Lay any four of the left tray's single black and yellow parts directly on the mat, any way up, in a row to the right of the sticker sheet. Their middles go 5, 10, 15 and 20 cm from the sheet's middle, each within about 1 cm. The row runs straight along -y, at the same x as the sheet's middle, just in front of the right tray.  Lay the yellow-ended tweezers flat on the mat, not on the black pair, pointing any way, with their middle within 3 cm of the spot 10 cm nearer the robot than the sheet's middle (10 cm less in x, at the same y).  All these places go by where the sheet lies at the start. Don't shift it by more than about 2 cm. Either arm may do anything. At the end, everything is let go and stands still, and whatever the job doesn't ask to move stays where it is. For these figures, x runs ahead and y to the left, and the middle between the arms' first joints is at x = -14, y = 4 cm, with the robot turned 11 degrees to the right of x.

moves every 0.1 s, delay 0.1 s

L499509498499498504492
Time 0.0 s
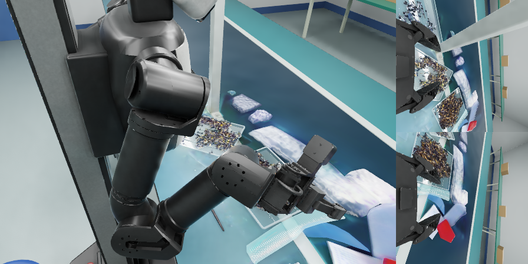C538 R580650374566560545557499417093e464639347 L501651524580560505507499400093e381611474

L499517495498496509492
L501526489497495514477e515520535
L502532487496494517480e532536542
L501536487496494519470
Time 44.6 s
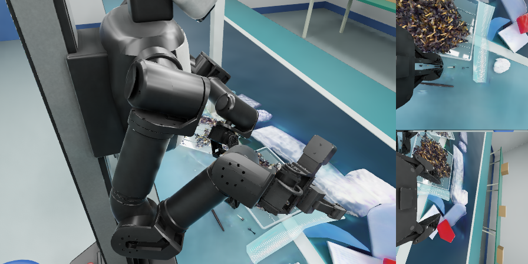C538 R580650374566560545557499417093e464639347 L528701403519593470416500446006e496622492

L501498499
L501499499
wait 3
L500501499
L500504499
L500504500
L499504500
L499502500500500500514
L499501500500500500509
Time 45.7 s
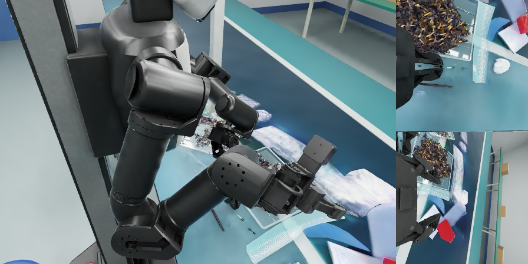C538 R580650374566560545557499417093e464639347 L529702403520593470416500446007e496622492

L499501500500500500506
hold
Le503497501
Le503497501
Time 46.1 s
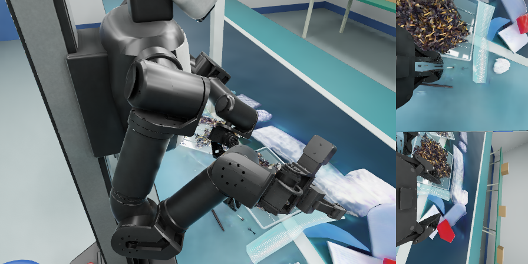C538 R580650374566560545557499417093e464639347 L528702402520593470416500446014e496622492

L501491503
L500482504
L498464514
L495451527499498500500
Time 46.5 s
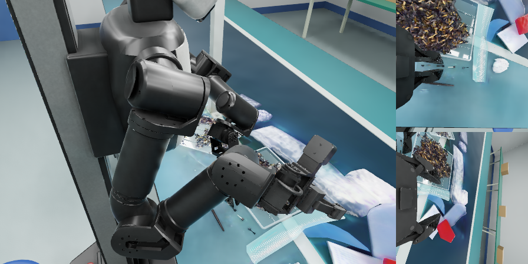C538 R580650374566560545557499417093e464639347 L527697404519594470416500446014e496621495

L493463544498496499500
L489482556498495498500e477489558
L482494563500494499500e467488562
L480496562500494499500
